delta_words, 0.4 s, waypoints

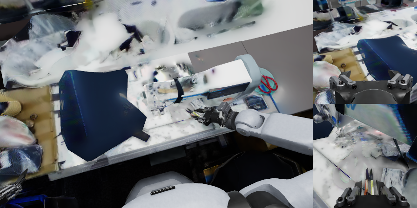R 187 950 324, -55 74 39, 57 -1 82, 35. L -481 709 46, 7 57 82, 99 3 -10, 90. Camera 966, 0 93 37, 100 0 0

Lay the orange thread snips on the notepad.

R right 2 down 4 near 1 tipnear 1 close 1
